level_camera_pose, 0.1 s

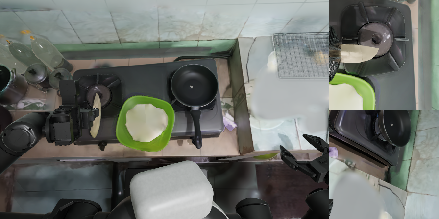R 444 799 112, -32 59 74, 92 2 39, 92. L -280 813 226, 0 89 46, 100 0 0, 9. Camera 1193, -1 96 27, 100 1 0
R611700278468559574592502539092 L430703307500589546600500500009

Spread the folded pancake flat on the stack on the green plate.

L430704306500589546600500499000
